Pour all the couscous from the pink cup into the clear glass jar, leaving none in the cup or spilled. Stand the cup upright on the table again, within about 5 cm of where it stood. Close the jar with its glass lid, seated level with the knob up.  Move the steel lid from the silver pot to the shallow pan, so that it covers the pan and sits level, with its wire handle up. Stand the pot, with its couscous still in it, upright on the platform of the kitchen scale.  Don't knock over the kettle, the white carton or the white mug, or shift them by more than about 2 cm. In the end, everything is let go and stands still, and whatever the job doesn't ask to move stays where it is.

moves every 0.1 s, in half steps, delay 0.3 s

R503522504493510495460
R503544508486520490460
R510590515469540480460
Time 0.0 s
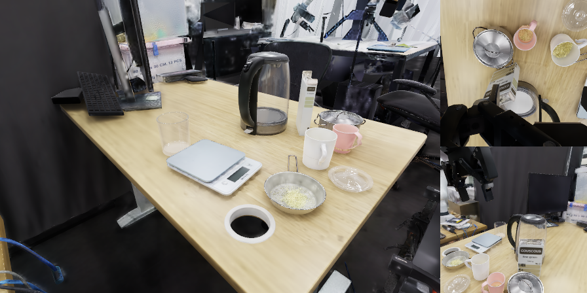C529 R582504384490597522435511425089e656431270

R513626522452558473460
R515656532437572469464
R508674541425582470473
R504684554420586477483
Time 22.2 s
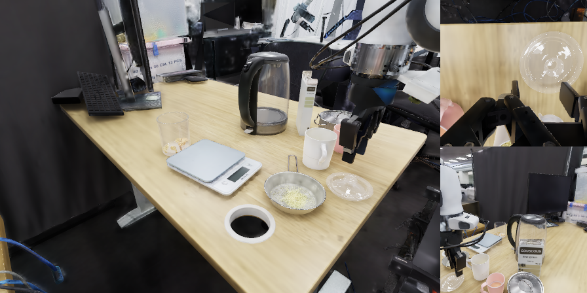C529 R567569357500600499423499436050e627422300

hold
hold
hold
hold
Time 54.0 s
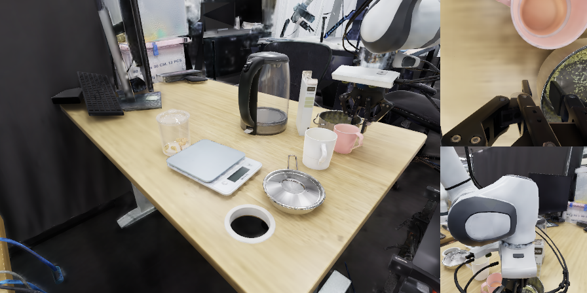C529 R596577406500600499436500577023e618428328

R500500498500500500493
R502500498500500500493
R502500498500500500493
hold
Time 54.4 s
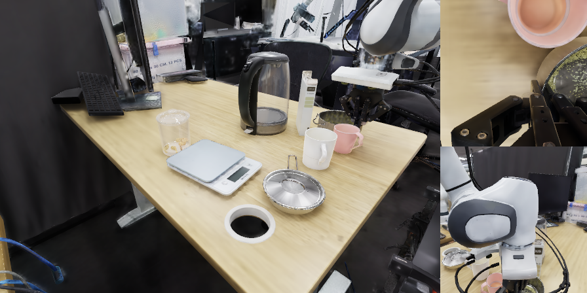C529 R596578407500600500436500577007e618429329

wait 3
R502486498
R502472498
R504456497
R508440499
R520422497
R534412495
R560402493
R581396488
R589394469497494496493
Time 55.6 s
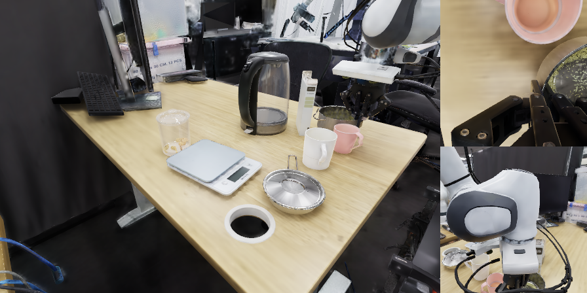C529 R596573408499600501437499578007e619427326

R586392449497492496493
R537396420500466498493
R490398398500440498493
R423406384500418498493
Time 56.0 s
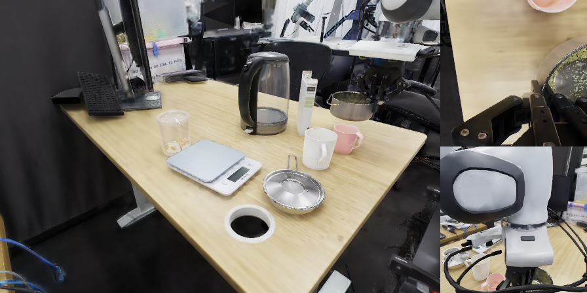C529 R606561408499600500437499577007e626424316

R373412377502404498493
R338424386502404498493
R325436396502408498493
R320450415502420498493
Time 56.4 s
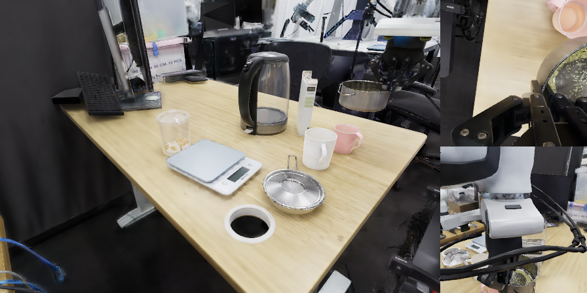C529 R603550397499600499418499557007e633422301

R314460428500428498493
R307470447498438498493
R300478460495444497493
R293496479493460495493
